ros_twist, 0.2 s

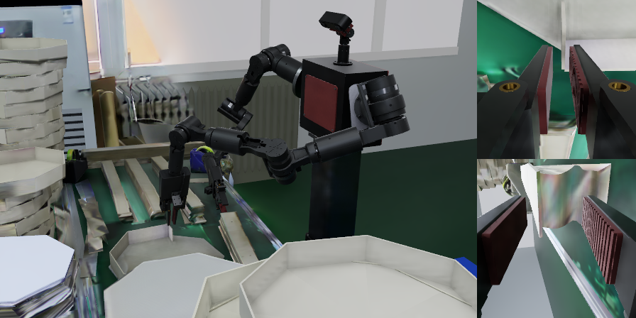R 361 -58 56, 12 97 -21, -3 -21 -98, 41. L 581 16 80, 2 -35 -94, 100 5 0, 13. Camera 938 1678 920, -32 -88 -34, -94 34 0

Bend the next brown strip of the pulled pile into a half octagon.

right_twist: {linear: {x: 0.000, y: 0.000, z: 0.000}, angular: {x: 0.00, y: 0.00, z: 0.00}}
right_gripper: {position: 0.042}
left_twist: {linear: {x: -0.059, y: 0.131, z: 0.089}, angular: {x: 0.42, y: 0.27, z: -0.52}}
left_gripper: {position: 0.054}
